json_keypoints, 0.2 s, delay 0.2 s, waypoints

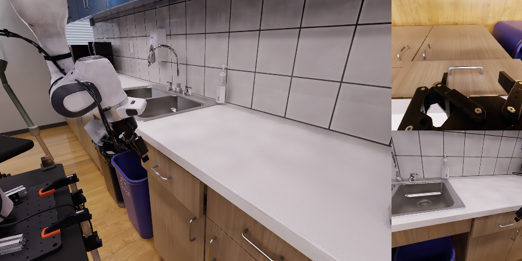R 421 10 -21, 31 2 -95, -5 100 0, 87. Camera 193 -618 339, 55 74 -38, 80 -60 1
{"arm": {"points": [384.6, 7.6, 92.8, 424.0, -43.8, -21.5, 418.7, 63.2, -21.3]}}

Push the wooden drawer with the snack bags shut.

{"done": true}
